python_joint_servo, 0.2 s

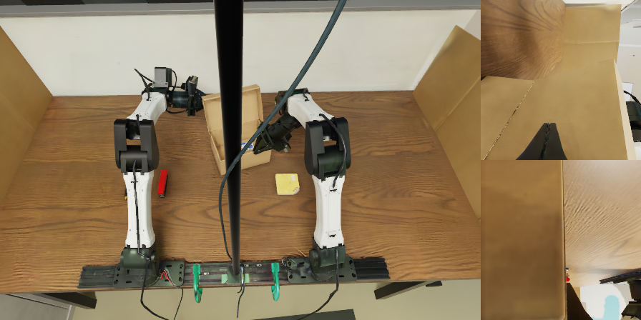R joints 9 128 105 -74 -41 78, 383 -77 97, -20 62 -75, -95 -31 1, 3. L joints -3 140 120 -29 74 -40, 549 71 176, 15 -96 -22, 2 -22 98, 0. Camera -190 -2 907, 55 -2 -83, -2 -100 1
right.servo_j([0.162, 2.232, 1.825, -1.287, -0.709, 1.357])
right.gripper.move(0.003)
left.servo_j([-0.048, 2.451, 2.088, -0.503, 1.283, -0.703])
left.gripper.move(0.000)

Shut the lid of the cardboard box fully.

right.servo_j([0.164, 2.248, 1.825, -1.287, -0.706, 1.357])
right.gripper.move(0.000)
left.servo_j([-0.084, 2.277, 1.984, -0.701, 1.167, -0.453])
